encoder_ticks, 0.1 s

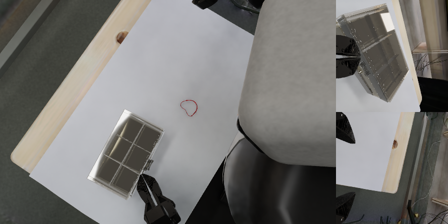R joints 11 -9 -12 -133 46 73 69, 370 -346 198, 54 14 -83, 25 -97 1, 92. L joints 53 20 -1 -113 3 -4 -14, 219 188 92, 74 -40 -54, -47 -88 0, 0. Camera 171 131 1032, 9 -15 -98, -85 -53 0
2179,1945,1914,535,2571,2883,2839,92,2655,2275,2036,766,2083,2007,1893,0

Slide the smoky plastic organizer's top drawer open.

2179,1945,1914,535,2571,2883,2839,92,2651,2276,2035,765,2083,2008,1893,0
